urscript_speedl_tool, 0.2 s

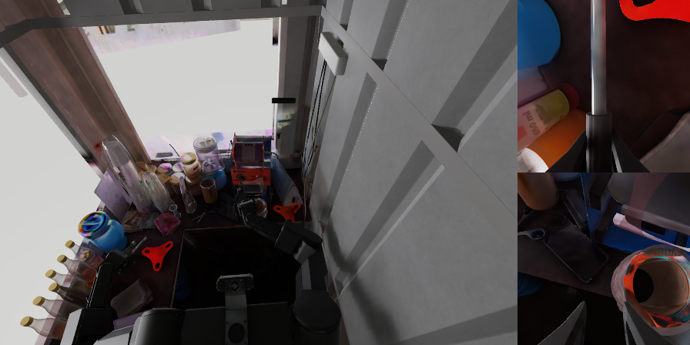R -102 1008 667, -17 80 57, 95 -2 32, 31. L -660 1073 405, -40 89 21, 81 45 -37, 18. Camera 1188, -2 75 67, 100 3 0

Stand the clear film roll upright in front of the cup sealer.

speedl(in_tool([0.000, 0.000, 0.000, 0.00, 0.00, 0.00]), a=5) # right
rq_move(174) # right
speedl(in_tool([-0.019, -0.002, 0.059, -0.28, 0.11, -0.66]), a=5) # left
rq_move(255) # left
